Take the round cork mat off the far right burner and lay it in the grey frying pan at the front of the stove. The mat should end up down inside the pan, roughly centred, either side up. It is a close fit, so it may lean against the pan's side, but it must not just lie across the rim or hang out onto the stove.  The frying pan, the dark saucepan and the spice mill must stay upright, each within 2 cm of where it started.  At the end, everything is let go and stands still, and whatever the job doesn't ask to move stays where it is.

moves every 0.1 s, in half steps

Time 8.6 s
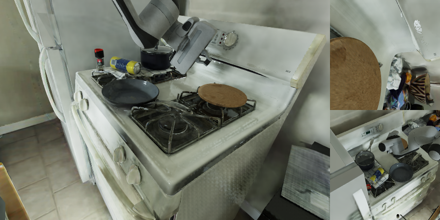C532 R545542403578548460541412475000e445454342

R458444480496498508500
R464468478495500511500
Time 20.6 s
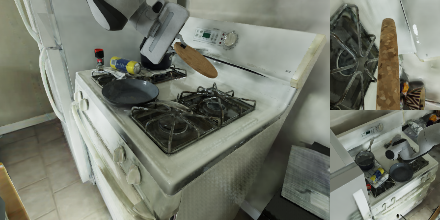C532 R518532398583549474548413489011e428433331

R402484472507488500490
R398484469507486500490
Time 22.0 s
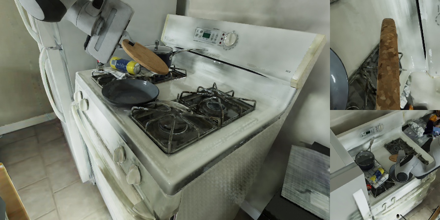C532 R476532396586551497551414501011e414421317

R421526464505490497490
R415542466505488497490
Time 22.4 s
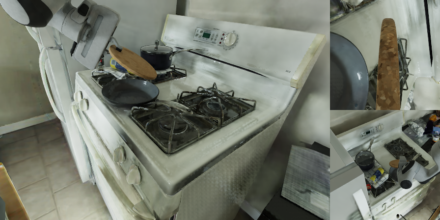C532 R467537394586552502551414504011e412420317

R463564474505500497490
R473570477505502497490
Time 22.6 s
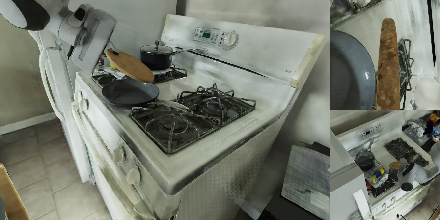C532 R464541393586552503552414504011e412421319

R479580480504502495490
R483582485504502495490
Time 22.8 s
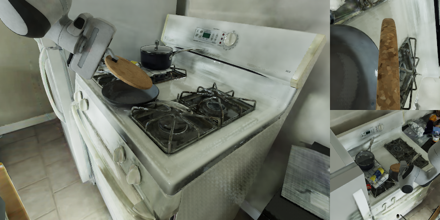C532 R463546392585552503552414504011e412423322

R489570491504502495490
R491560497505502497490
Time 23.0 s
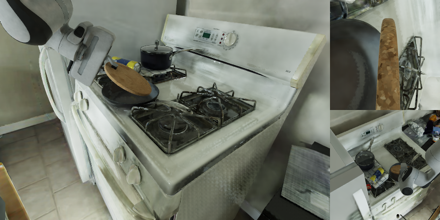C532 R462551391586552503551414505011e413425326

R493544500507502496490
R493530500507502496490
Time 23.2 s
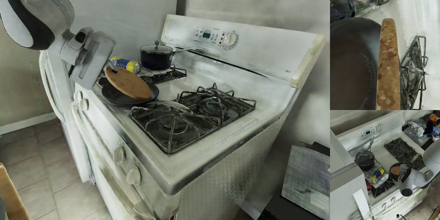C532 R462555391586552503552414504011e414427329

R492520496507502496514
R493512493507502496512
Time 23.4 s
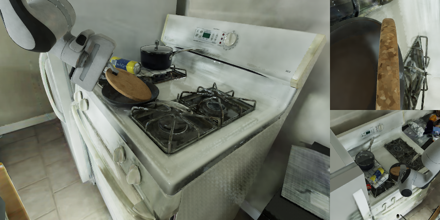C532 R462557392586552503552414504017e414428330

R483508492506502506523
R474506491504502517511
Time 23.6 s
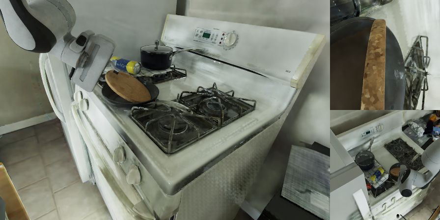C532 R462557392586552503552414504026e414428331

R463512491503502527518
R456514488503502537511
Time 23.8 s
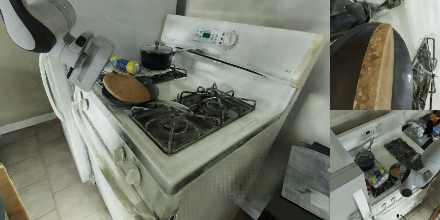C532 R460559392582557504557418503040e415428330

R454506485499504539514
R455494482499504539507
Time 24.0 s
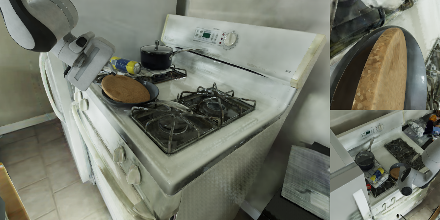C532 R457561393576565504564424503046e415428330

R453484481500504536505
R450480478499502534500
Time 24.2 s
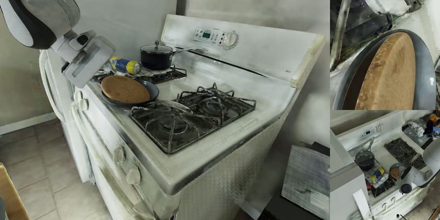C532 R455560394571571503571429503048e416427328

R455482472497502528500
R465484468498502523500
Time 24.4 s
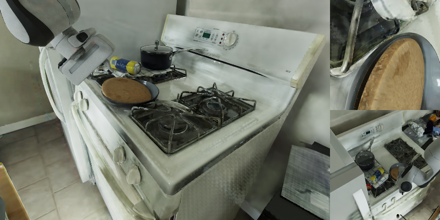C532 R453560394567574503574433503048e416426326

R489490469499502520500
R509496470499502520500
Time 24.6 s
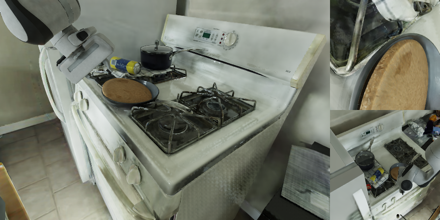C532 R452559394564577504577436504048e416425325

R524502472498502523500
R530504473497504524500
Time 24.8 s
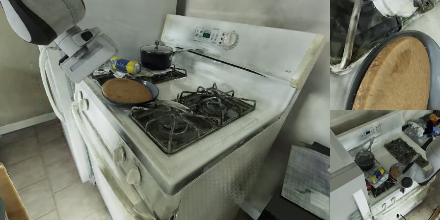C532 R455560393560580503580440504048e418425324

R531512477498504526500
R528518484499504524500
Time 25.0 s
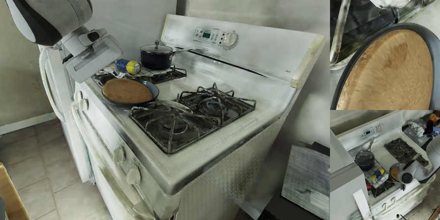C532 R458560392556583503583444504048e420425324

R521528488500502522500
R518538491499502517500
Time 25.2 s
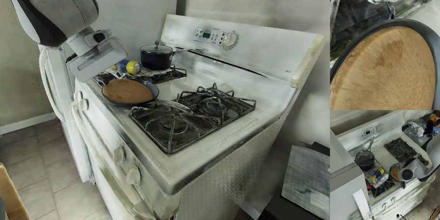C532 R460561392553585503585447504048e422426324

R512540492498502516500
R506540494499502513500
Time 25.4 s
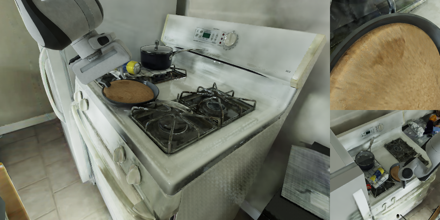C532 R462563391551586503586449504048e423426325

R502530496499502510500
R499522496498502508500
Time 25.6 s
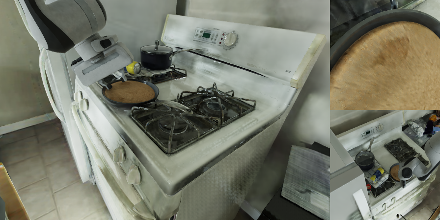C532 R463565391550587502587450504048e424428326

R497502495500502507508
R493484493500502507508
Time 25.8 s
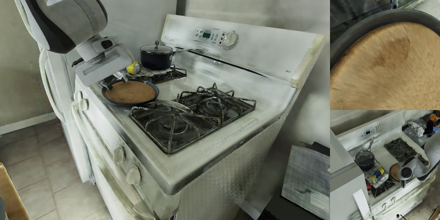C532 R463565392549587502587451504052e425428326

R480444492500502507523
R466406489502502506519
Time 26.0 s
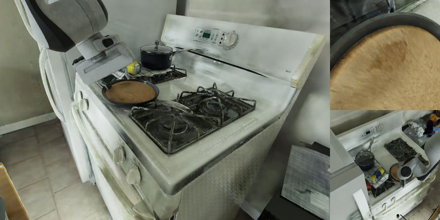C532 R464564392549587501587451504063e425428326

R450368486501502504515
R438346472
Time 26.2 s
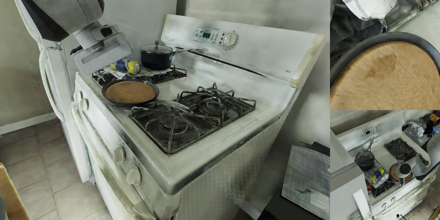C532 R462557395547588503588453504074e422425322

R446382462
R460426454
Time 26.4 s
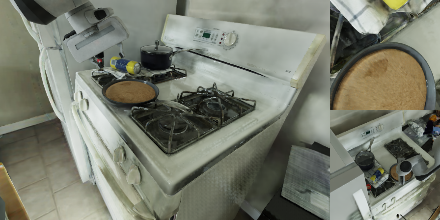C532 R458544396548588504588452504075e416420313

R472470451
R480496456
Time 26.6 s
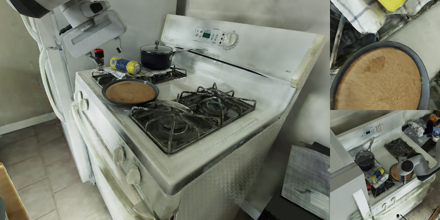C532 R457542395548588504587452504075e415418310

R483504463495504503500
R486502468
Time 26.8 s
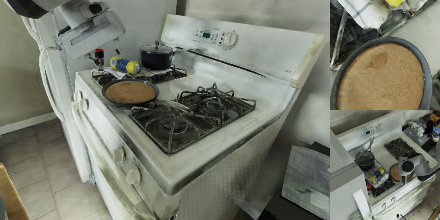C532 R457543394548588503588452504075e414418310

R488498474
R491494482
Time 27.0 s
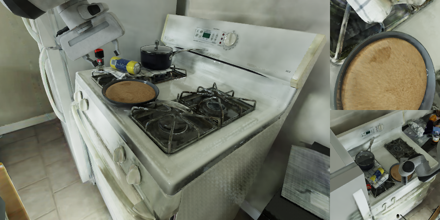C532 R456543391547588501588453503075e414418309

R494492492
R498494497
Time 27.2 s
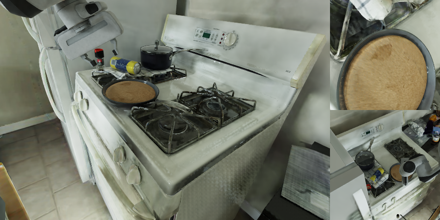C532 R455542390547588501588453503075e413417308

hold
hold
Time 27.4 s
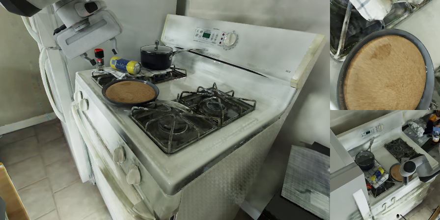C532 R455542390547588501588453503075e413417307

R502504503
R502504503
R502504503
R501504504
R501504504
R501504504
R501504504
R501504504
R501504504
R501504504
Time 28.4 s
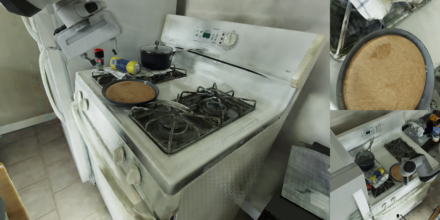C532 R455542390547588501588453503075e413417307

R501504504
R501502504
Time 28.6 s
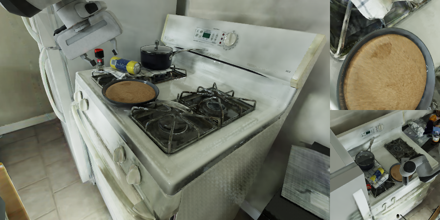C532 R455542390547588501588453503075e413417308

R501500504
R501500504
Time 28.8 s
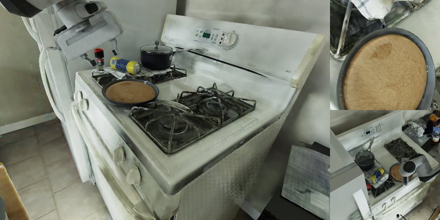C532 R455542390547588501588453503075e413417308

R502500503
hold
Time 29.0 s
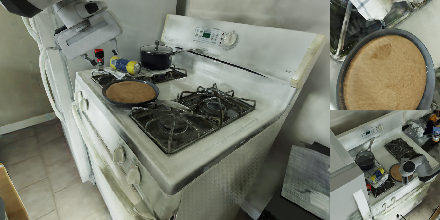C532 R455542390547588501588453503075e413417308

hold
hold
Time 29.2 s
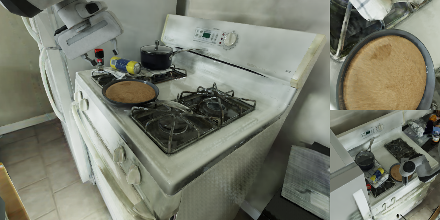C532 R455542390547588501588453503075e413417308

hold
hold
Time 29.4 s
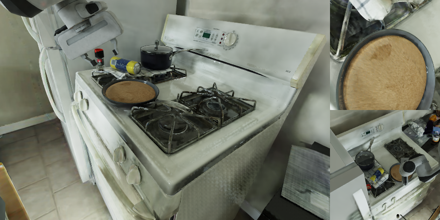C532 R455542390547588501588453503075e413417308

hold
hold
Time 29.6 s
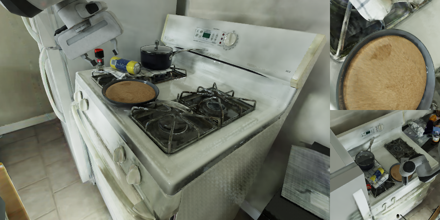C532 R455542390547588501588453503075e413417308

hold
hold
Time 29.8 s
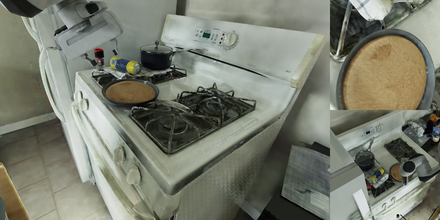C532 R455542390547588501588453503075e413417308

hold
hold
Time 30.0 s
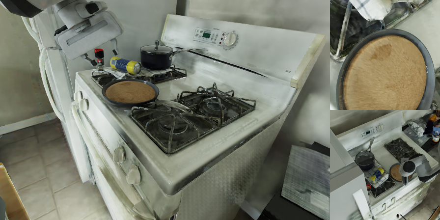C532 R455542390547588501588453503075e413417308

hold
hold
